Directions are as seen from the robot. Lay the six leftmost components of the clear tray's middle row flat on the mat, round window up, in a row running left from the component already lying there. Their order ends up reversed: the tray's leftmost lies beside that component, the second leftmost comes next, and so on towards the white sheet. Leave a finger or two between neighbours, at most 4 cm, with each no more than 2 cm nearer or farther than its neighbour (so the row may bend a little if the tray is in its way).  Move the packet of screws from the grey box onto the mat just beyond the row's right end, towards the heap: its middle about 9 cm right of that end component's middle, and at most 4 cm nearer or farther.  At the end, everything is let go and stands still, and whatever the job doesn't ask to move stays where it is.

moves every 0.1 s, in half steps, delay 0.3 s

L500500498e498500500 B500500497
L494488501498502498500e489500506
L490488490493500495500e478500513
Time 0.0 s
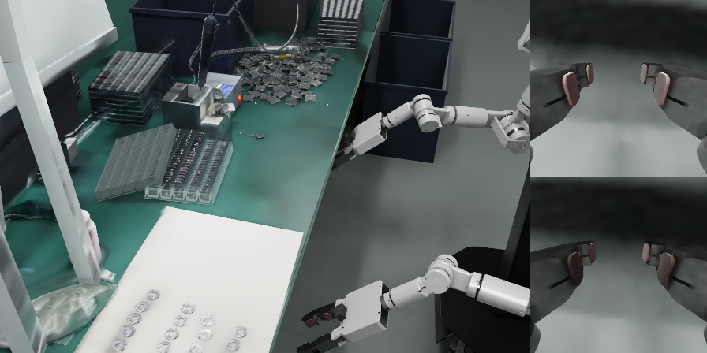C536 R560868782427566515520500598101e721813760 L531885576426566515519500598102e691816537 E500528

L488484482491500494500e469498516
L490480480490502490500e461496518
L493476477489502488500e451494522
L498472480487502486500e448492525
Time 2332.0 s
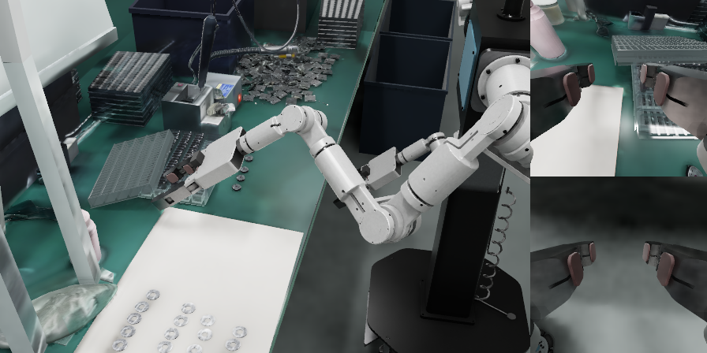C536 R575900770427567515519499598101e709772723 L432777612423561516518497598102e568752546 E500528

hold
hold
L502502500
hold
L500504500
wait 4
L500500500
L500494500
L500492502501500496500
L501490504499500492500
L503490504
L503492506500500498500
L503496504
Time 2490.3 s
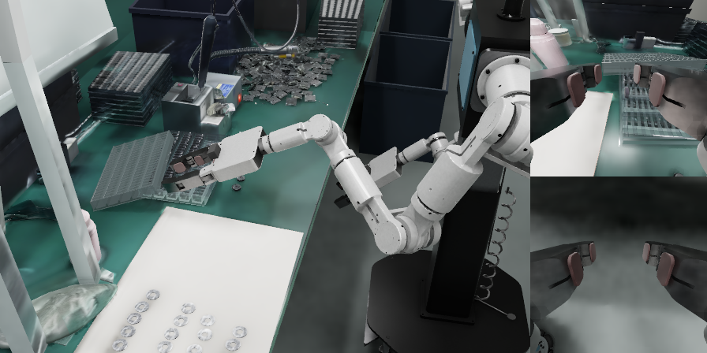C536 R576900771427567515520499598101e710772723 L436767620409538513514500599064e580764547 E500528

L508506509501500516491
L510510510499500515500
L510516510500500512500
L505506505500500508500
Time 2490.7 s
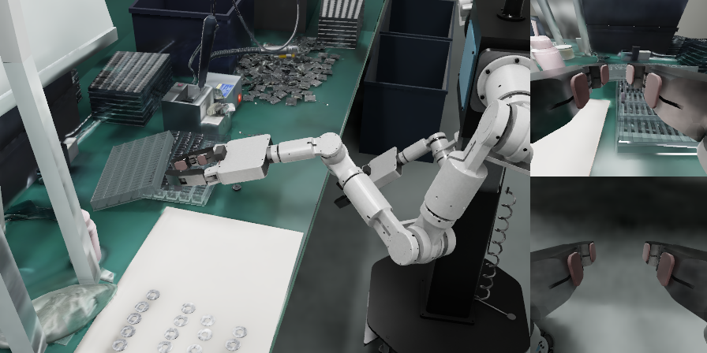C536 R576900771427567515520499598101e710772723 L438769622405526514515501599046e588769544 E500528

L505506503500500508489
L505504507500502512488
L505508507498502511500
L505510505500500508500
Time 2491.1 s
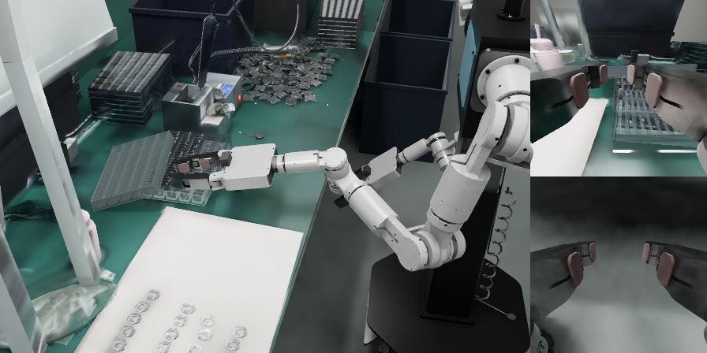C536 R576900771427567515520499598101e710772723 L439769624403518514515502599038e593772543 E500528

L505504503500500510505
L505504503500500508500
L500506502499500504495
L500506502500500502494
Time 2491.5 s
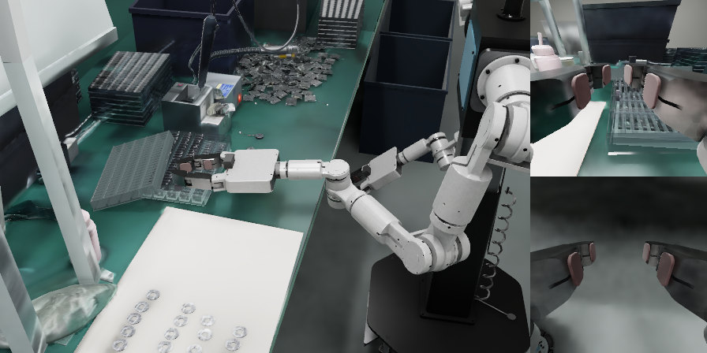C536 R576900771427567515520499598101e710772723 L440770626402510515516503599038e595773542 E500528

L500506502
L500506502
L500506502500500500506
L500506502
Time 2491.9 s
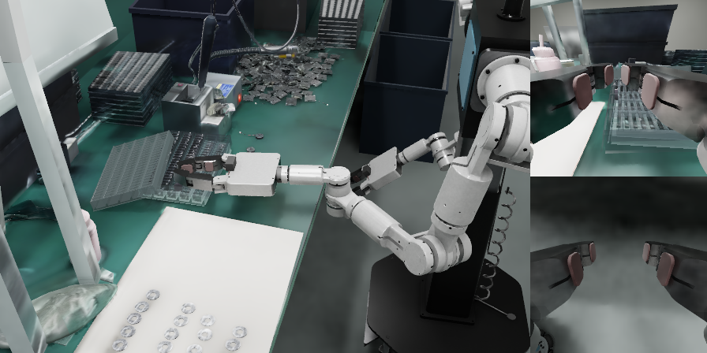C536 R576900771427567515520499598101e710772723 L440772626401508515515504599028e595773542 E500528

L500506502
L500506502
L500506502
L500506502500500502506
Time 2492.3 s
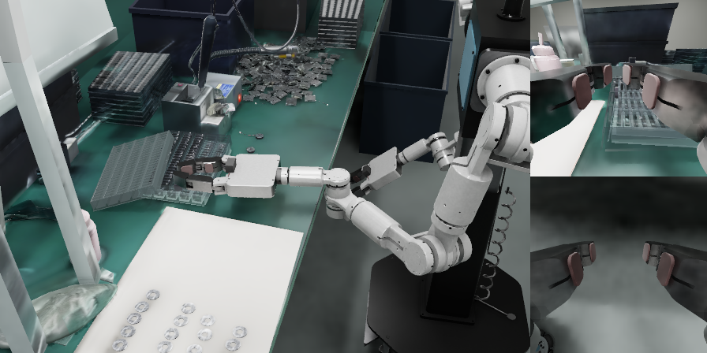C536 R576900771427567515520499598101e710772723 L440773626401508515515504599026e595773542 E500528

L500504502
hold
hold
hold
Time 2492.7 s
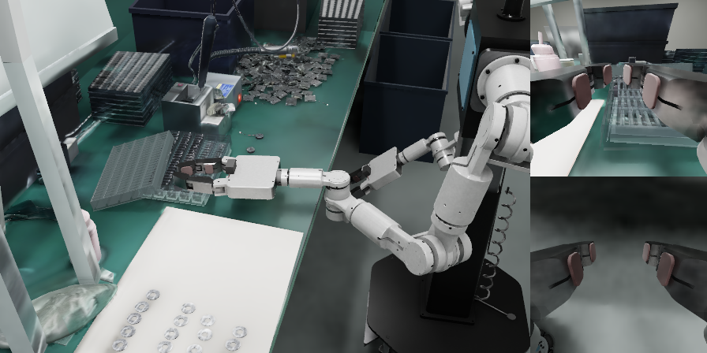C536 R576900771427567515520499598101e710772723 L440774626401507515515504599029e596773542 E500528

L500500500500500500505
hold
hold
hold
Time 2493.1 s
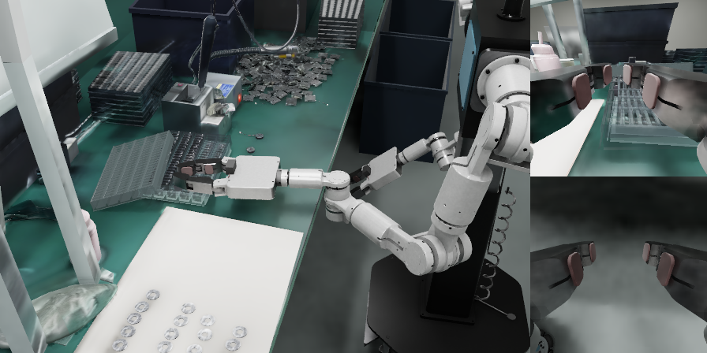C536 R576900771427567515520499598101e710772723 L440774626401507515515504599032e596773542 E500528

hold
L500500500500500500506
hold
hold
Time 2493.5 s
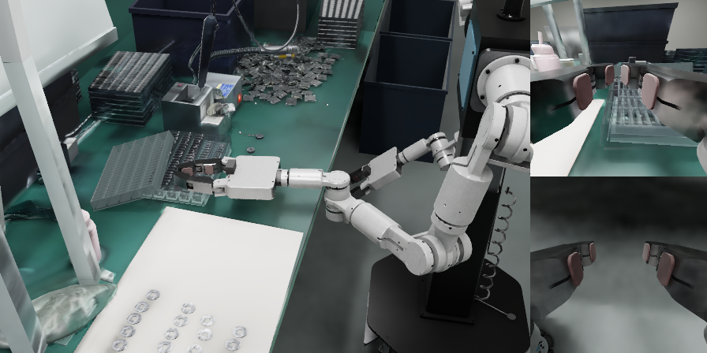C536 R576900771427567515520499598101e710772723 L440773626401507515515504599032e596773542 E500528

hold
hold
L500502500500500500506
hold
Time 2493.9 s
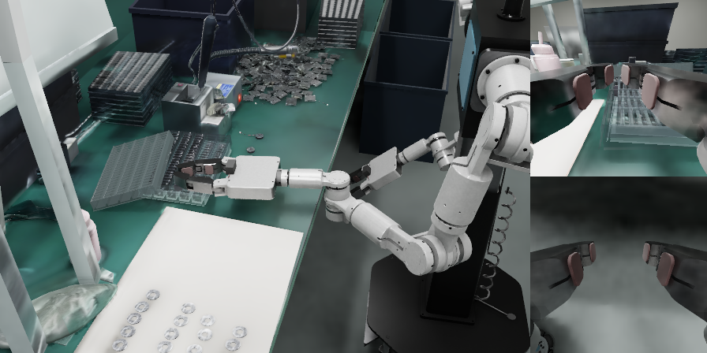C536 R576900771427567515520499598101e710772723 L440773626401507515515504599024e596773542 E500528

hold
hold
L500500500500500500505
L500500500500500500505
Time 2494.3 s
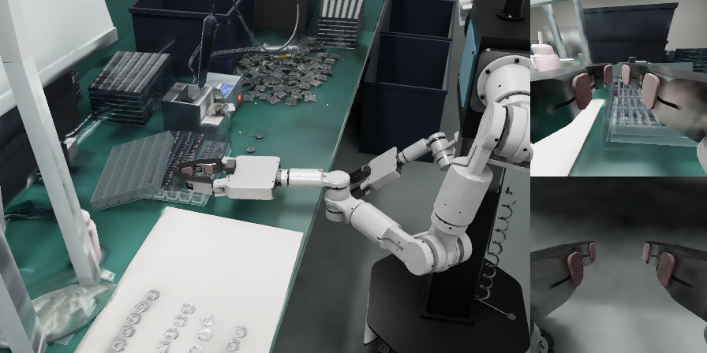C536 R576900771427567515520499598101e710772723 L440774626401507515515504599024e596773542 E500528

hold
hold
hold
L500500500500500500506
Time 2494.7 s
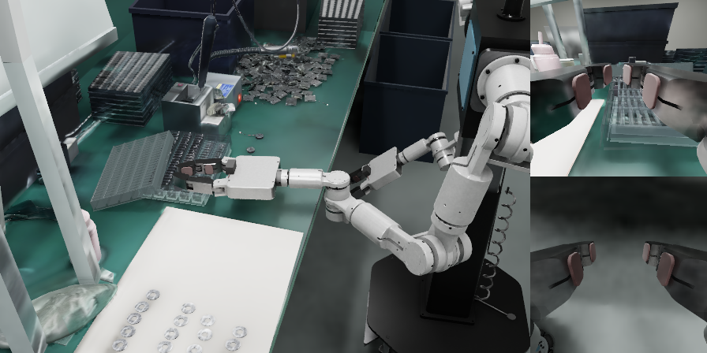C536 R576900771427567515520499598101e710772723 L440774626401507515515504599027e596773542 E500528

hold
hold
hold
hold
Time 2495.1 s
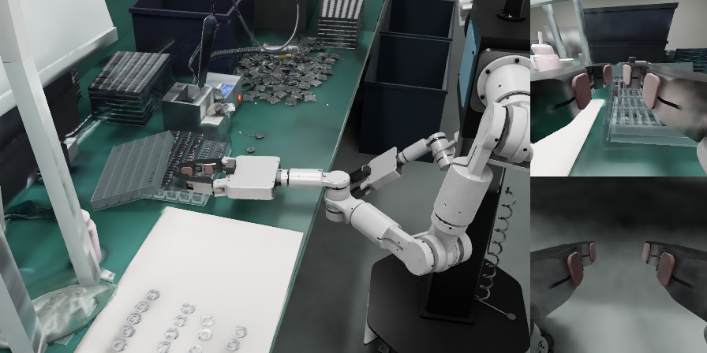C536 R576900771427567515520499598101e710772723 L440774626401507515515504599030e596773542 E500528

L500500500500500500505
hold
hold
hold
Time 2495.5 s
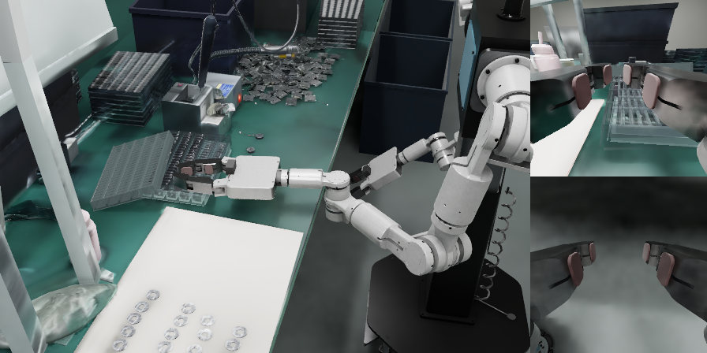C536 R576900771427567515520499598101e710772723 L440774626401507515515504599033e596773542 E500528

L500500500500500500505
L500502500500500500505
hold
hold
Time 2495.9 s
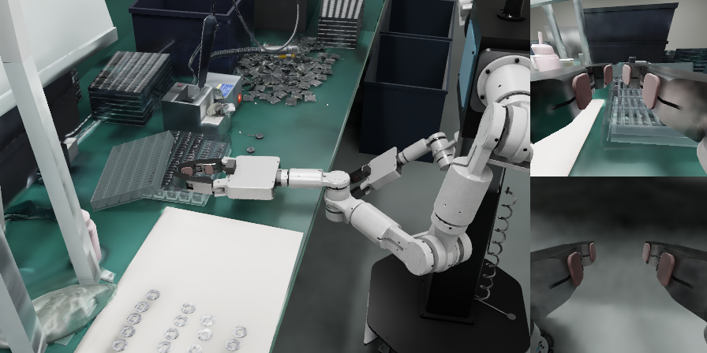C536 R576900771427567515520499598101e710772723 L440773626401507515515504599033e596773542 E500528

hold
L500500500500500500506
hold
hold
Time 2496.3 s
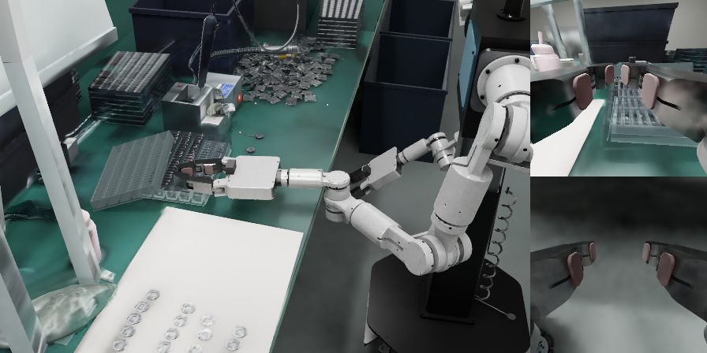C536 R576900771427567515520499598101e710772723 L440774626401507515515504599033e596773542 E500528

hold
L500500500500500500505
L500500500500500500505
hold
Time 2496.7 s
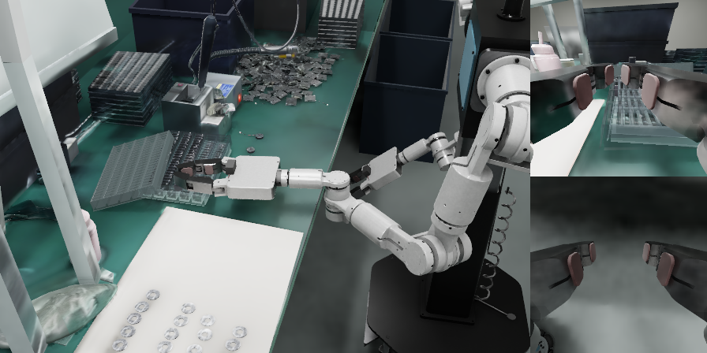C536 R576900771427567515520499598101e710772723 L440774626401507515515504599029e596773542 E500528

hold
hold
hold
L500500500500500500506
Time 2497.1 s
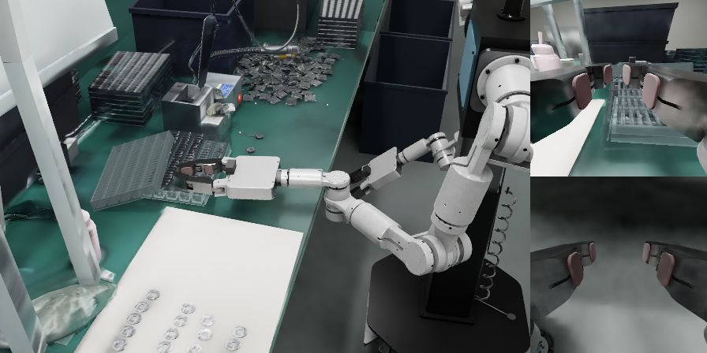C536 R576900771427567515520499598101e710772723 L440774626401507515515504599026e596773542 E500528

hold
hold
hold
L500502500498500500505
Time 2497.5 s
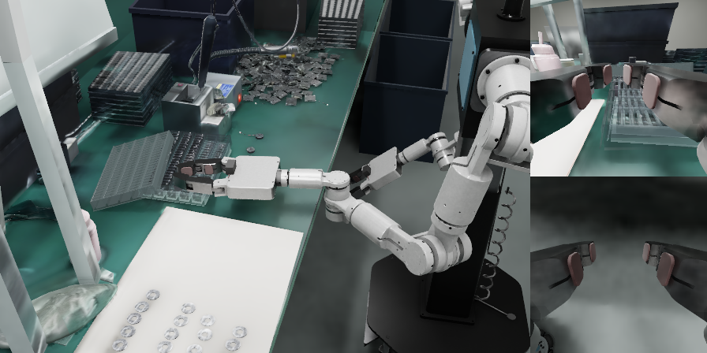C536 R576900771427567515520499598101e710772723 L440774626401507515515504599029e596773542 E500528

hold
hold
hold
hold
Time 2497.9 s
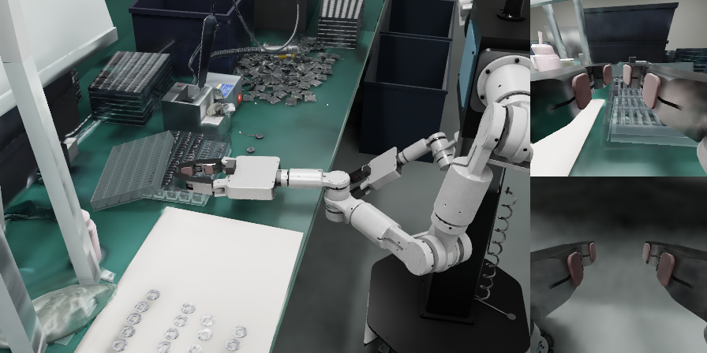C536 R576900771427567515520499598101e710772723 L440774626401507515515504599031e596773542 E500528

hold
L500500500500500500505
hold
hold
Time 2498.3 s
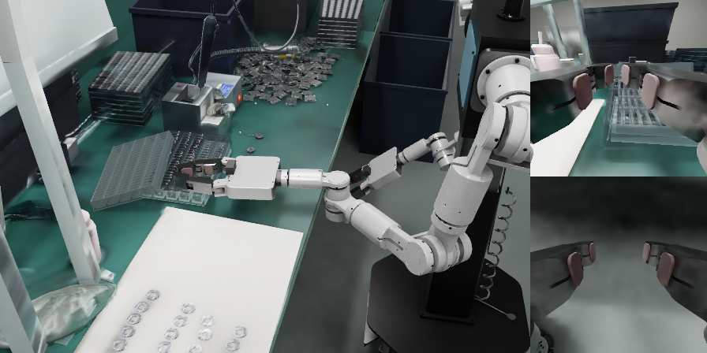C536 R576900771427567515520499598101e710772723 L440774626401507515515504599031e596773542 E500528

hold
hold
L500500500500500500505
L500500500500500500505
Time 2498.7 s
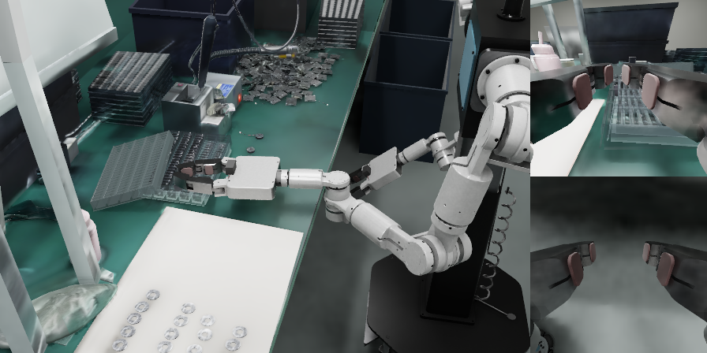C536 R576900771427567515520499598101e710772723 L440774626401507515515504599026e596773542 E500528

hold
hold
hold
hold
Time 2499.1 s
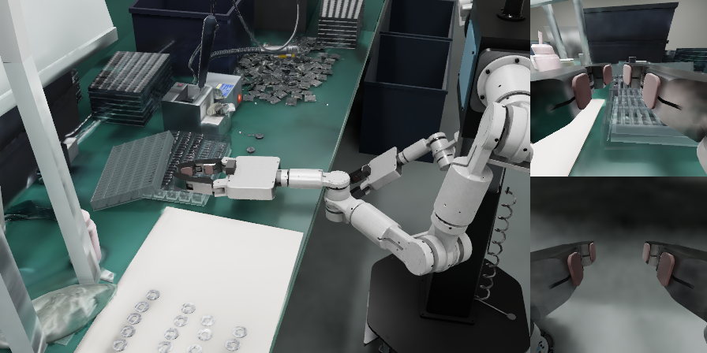C536 R576900771427567515520499598101e710772723 L440774626401507515515504599031e596773542 E500528

L500500500500500500505
hold
hold
L495492497500500490518
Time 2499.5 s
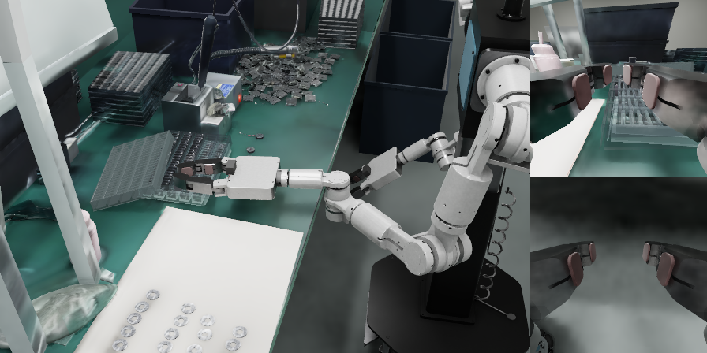C536 R576900771427567515520499598101e710772723 L440774626401507514515504599032e596773542 E500528

L489480494498500480521
L491478496501500484500
L489480496502500479516
L484484493498500470515
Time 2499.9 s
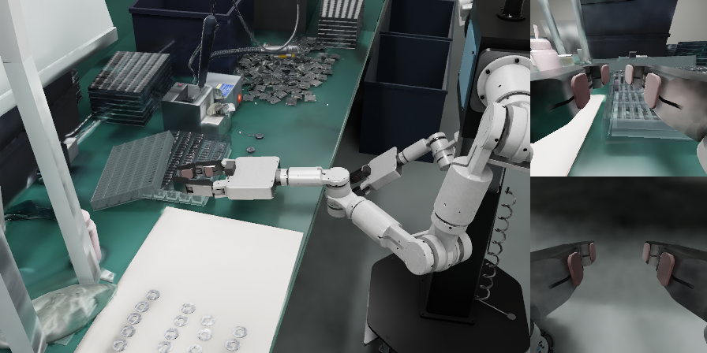C536 R576900771427567515520499598101e710772723 L440774625402516515516506599047e594772543 E500528

L484482491500500467518
L486480491500500469516
L491488485502502471515
L496494480507502472513
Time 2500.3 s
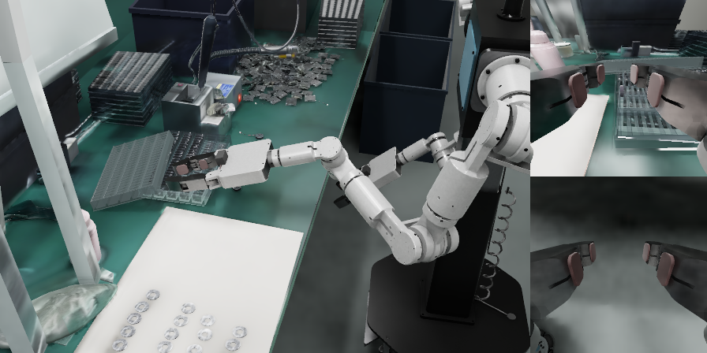C536 R576900770427567515519499598101e709772723 L437773622409539513516503599074e584766548 E500528

L497496482505502483500
L499498484504502489512
L503508483506502487511
L503506485506502487500
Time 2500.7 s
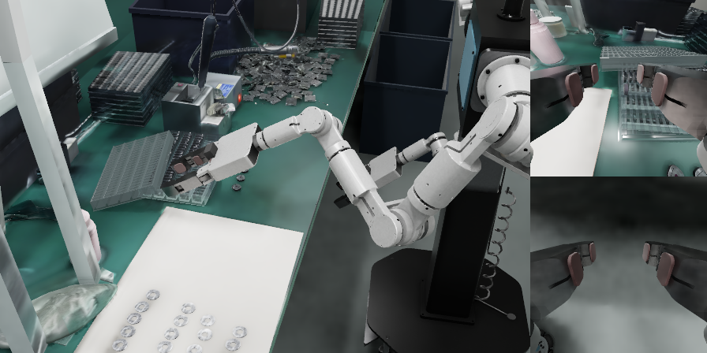C536 R576900771427567515520499598101e710772723 L436771619417553516517497599087e575759551 E500528

L503504483504502487500
L501502485502502489500
L501500494
L499502494505500493508
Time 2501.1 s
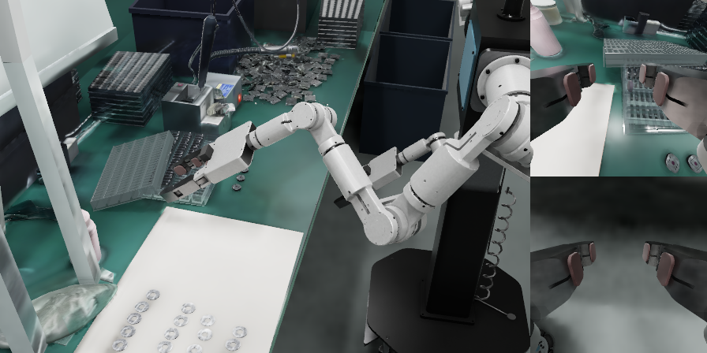C536 R576900771427567515520499598101e710772723 L438774616424562520518492598095e571755549 E500528

L501508494506502489507
L500506492506502491500
L500506492506502491500
L501506494506502491500
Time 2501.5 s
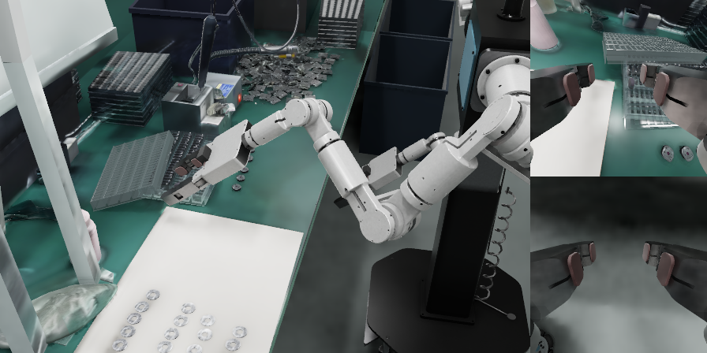C536 R576900771427567515520499598101e710772723 L438774615427565522519488597102e568753548 E500528

L499502494505500495500
L499504496505500495500
L500508500507502493500
L498504498509502492500
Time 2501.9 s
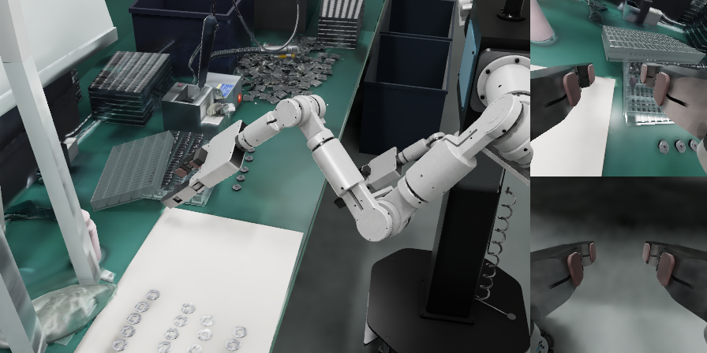C536 R576900771427567515520499598101e710772723 L438775614432568526519482597102e566750546 E500528

L500504498507500493500
L500504498505500493500
L500504500507502495500
L498502500507500495500
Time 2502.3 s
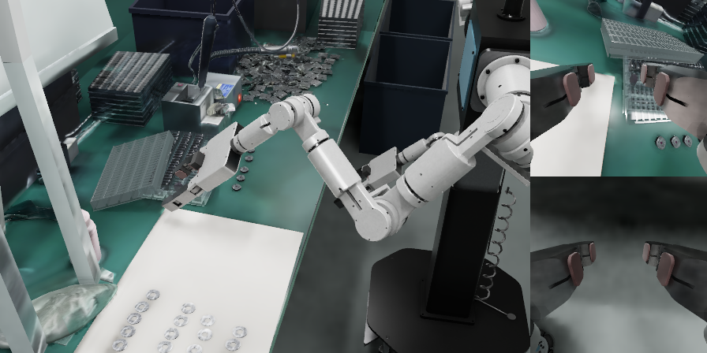C536 R576900771427567515520499598101e710772723 L438777613436570530519476595101e565749545 E500528

L498506498505500495500
L500504500
L500504498502500498500
L500506500504500497500
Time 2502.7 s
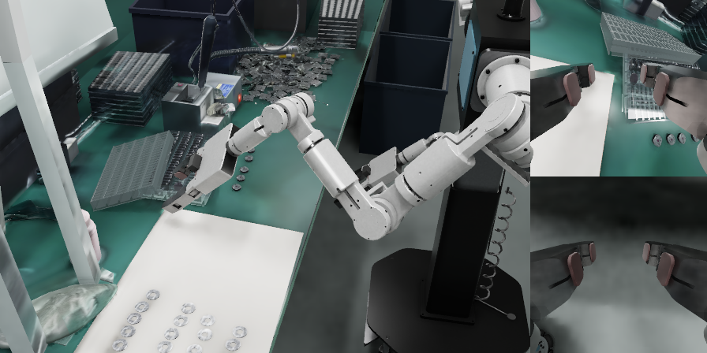C536 R576900771427567515520499598101e710772723 L439778614440572534518471594101e564748545 E500528

L500506500504502497500
L500506498504502497500
L499506496
L500502498
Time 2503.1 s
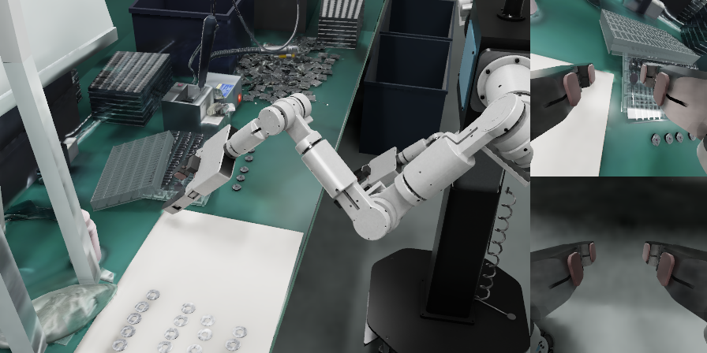C536 R576900771427567515520499598101e710772723 L439780614441572536518469593101e564747544 E500528

hold
hold
hold
L498502500
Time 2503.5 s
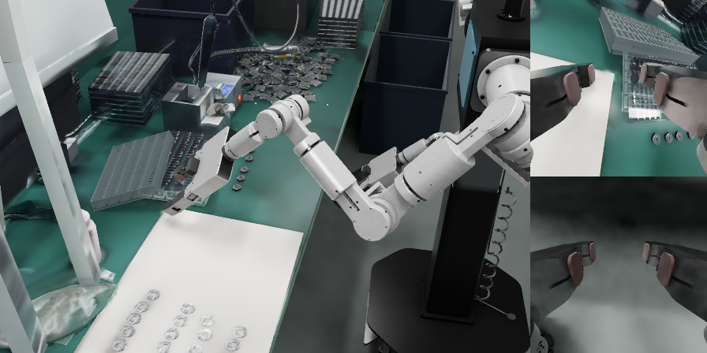C536 R576900771427567515520499598101e710772723 L438780613441572537518468593101e564747544 E500528

L498504500
hold
L498504500
L498506500
L498504500
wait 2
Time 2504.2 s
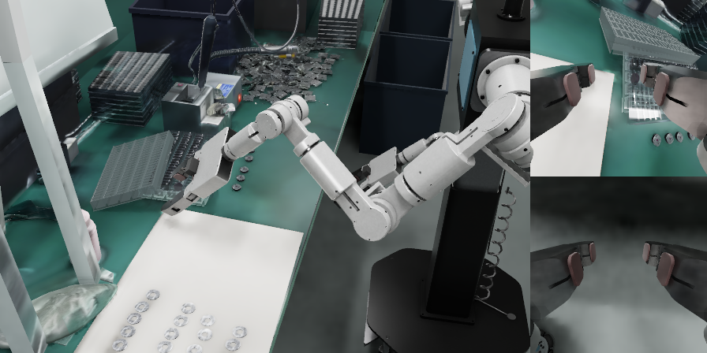C536 R576900771427567515520499598101e710772723 L438780613441572537518468593101e564747544 E500528

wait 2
L502502498
L504502497
L504502497
L504500497
L503500495
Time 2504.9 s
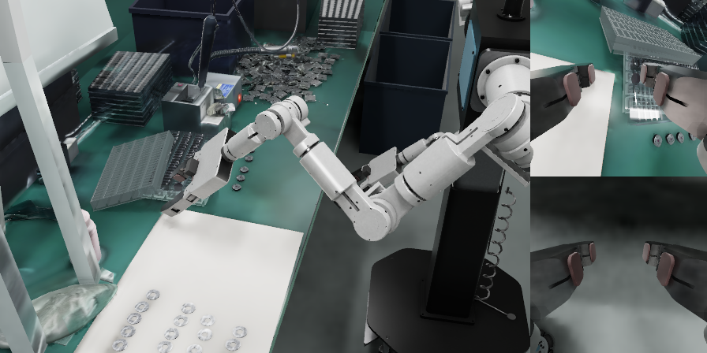C536 R576900771427567515520499598101e710772723 L438781613442572537518468593101e564747543 E500528

L501502496
hold
L500504498
L500506498
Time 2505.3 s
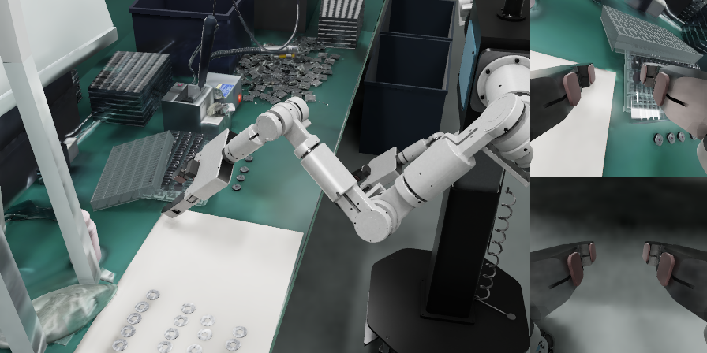C536 R576900771427567515520499598101e710772723 L438781612441572537518468593101e564748543 E500528

L500504500
L500506500
L500506500
L500504500
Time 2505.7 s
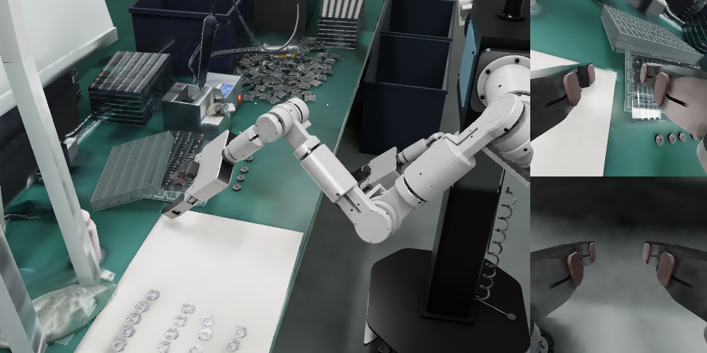C536 R576900771427567515520499598101e710772723 L438781612441572537518468593101e565748543 E500528

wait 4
L498502500
L498504500
hold
L498502500
hold
hold
hold
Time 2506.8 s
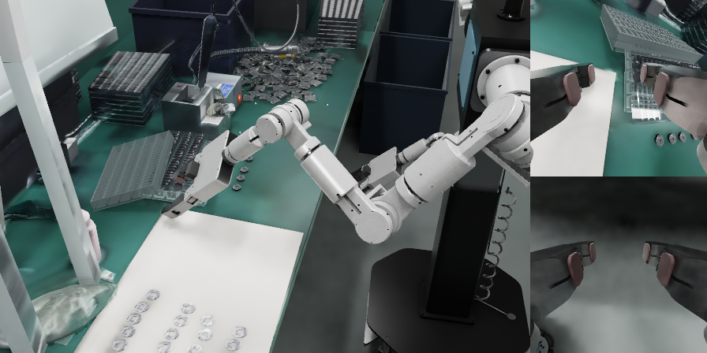C536 R576900771427567515520499598101e710772723 L438782613441572537519467593101e565748543 E500528

hold
L498502500
L496502503
L497502505
L496500503
hold
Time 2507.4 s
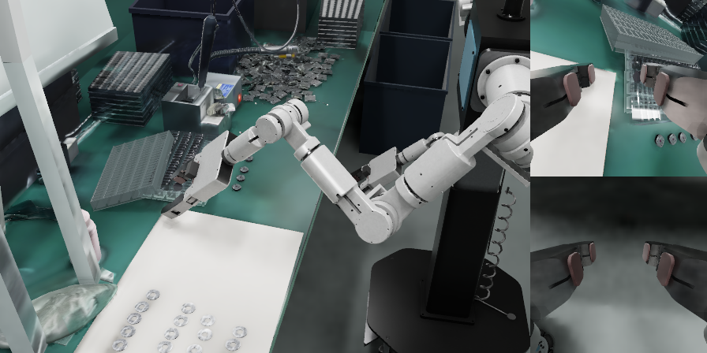C536 R576900770427567515519499598101e709772723 L438782612441572537519467593102e565748543 E500528

hold
hold
hold
L500500502
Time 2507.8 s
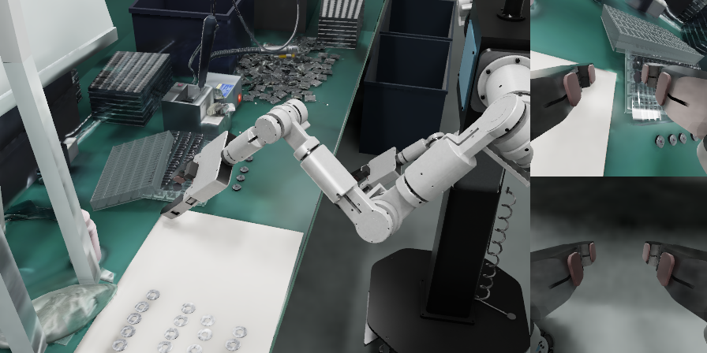C536 R575900770427567515519499598101e709772723 L437782612441572537518467593101e565748543 E500528

L499500504
L499500504
L498500502
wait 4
L498498498
L497498496
L498498498
L498498500
hold
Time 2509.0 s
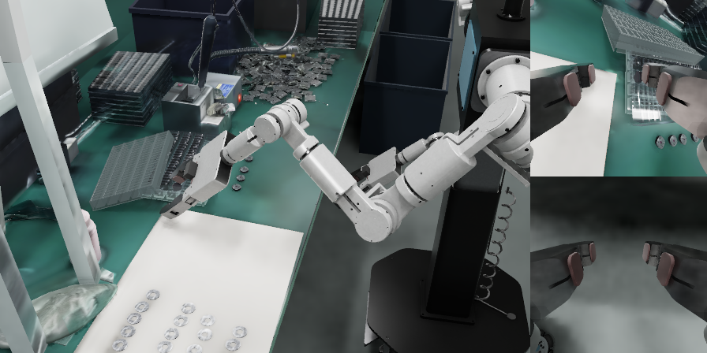C536 R575900770427567515519499598101e709772723 L437782612441572537518467593101e564747543 E500528

hold
hold
hold
L498500502
hold
L498498500
L498498500
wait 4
L498500500
L496500501
L496498501
hold
hold
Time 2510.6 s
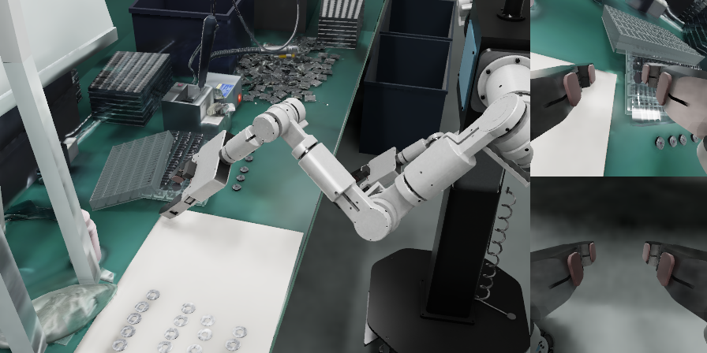C536 R575900770427567515519499598101e709772723 L436782612441572537518467593101e564747543 E500528

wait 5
L498498500
hold
hold
hold
hold
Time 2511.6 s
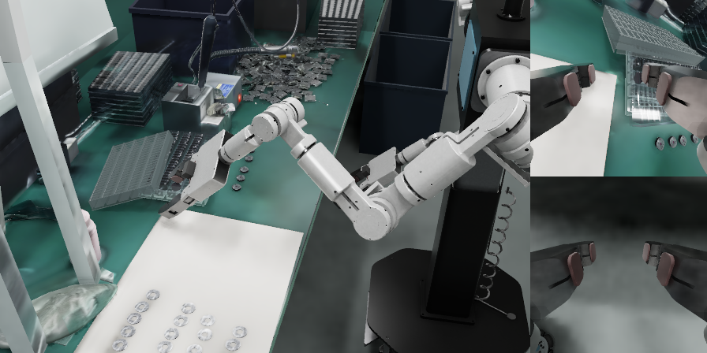C536 R575900770427567515519499598101e709772723 L436782612442572537518467593101e564746543 E500528

hold
L500498500
hold
L502496500
L504494499
L504494499
L504498499
L506500499
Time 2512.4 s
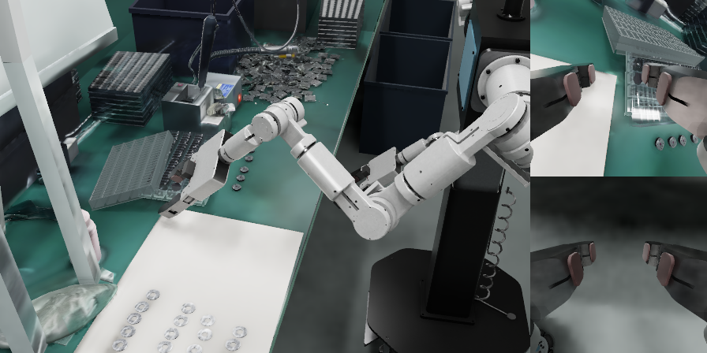C536 R575900770427567515519499598101e709772723 L436781612442573537517467593101e563746543 E500528

L504500499
L502502500
L504504499
L504504499
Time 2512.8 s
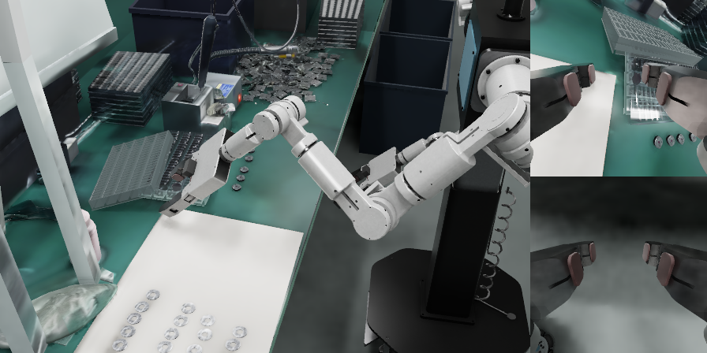C536 R575900770427567515519499598101e709772723 L437780612441572537518467593101e564746543 E500528

L500504500
L498504500
L500504500
L500504500
